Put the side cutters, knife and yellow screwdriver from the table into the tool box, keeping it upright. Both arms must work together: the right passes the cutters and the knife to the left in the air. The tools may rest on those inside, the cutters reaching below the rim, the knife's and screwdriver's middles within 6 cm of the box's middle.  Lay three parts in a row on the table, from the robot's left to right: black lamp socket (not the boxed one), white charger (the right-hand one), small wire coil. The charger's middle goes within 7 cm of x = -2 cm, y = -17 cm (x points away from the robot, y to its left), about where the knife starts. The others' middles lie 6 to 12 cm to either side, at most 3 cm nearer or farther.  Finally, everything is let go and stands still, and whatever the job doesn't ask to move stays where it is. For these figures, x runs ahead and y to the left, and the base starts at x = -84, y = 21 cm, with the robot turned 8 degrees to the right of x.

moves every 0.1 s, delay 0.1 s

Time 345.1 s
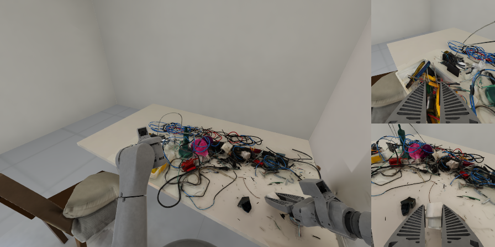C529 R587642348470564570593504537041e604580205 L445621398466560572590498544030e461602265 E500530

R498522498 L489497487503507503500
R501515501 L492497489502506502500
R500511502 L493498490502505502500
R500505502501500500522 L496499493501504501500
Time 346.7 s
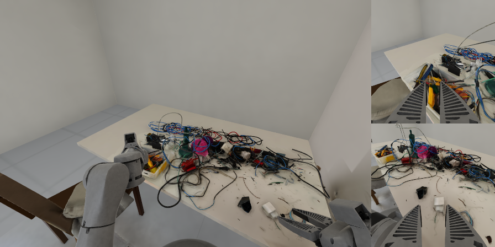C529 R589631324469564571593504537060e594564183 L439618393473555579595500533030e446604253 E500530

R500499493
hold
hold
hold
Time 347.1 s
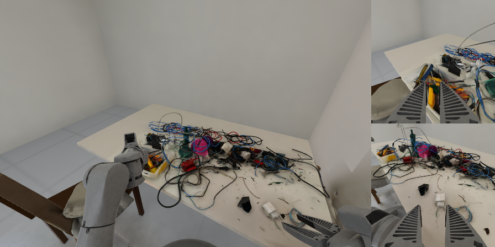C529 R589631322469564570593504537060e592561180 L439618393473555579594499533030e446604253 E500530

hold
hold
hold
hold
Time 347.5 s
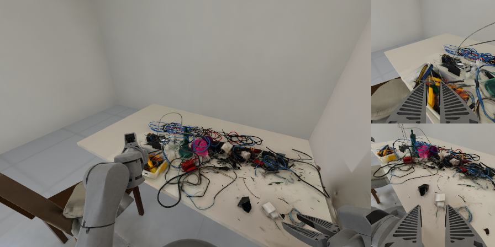C529 R589631322469564570593504537060e592560180 L439618393473555579594499533030e446604253 E500530

hold
hold
hold
hold
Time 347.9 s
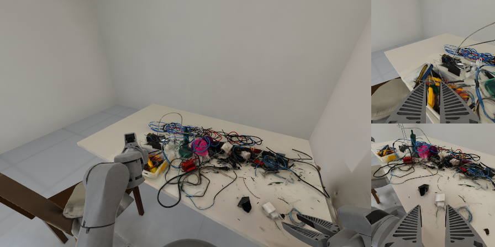C529 R589631322469564570593504537060e592560180 L439618393473555579594499533030e446604253 E500530

hold
hold
hold
hold
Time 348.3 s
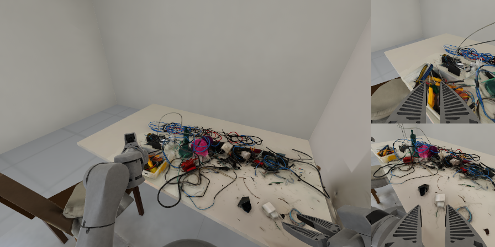C529 R589631322469564570593504537060e592560180 L439618393473555579594499533030e446604253 E500530

done
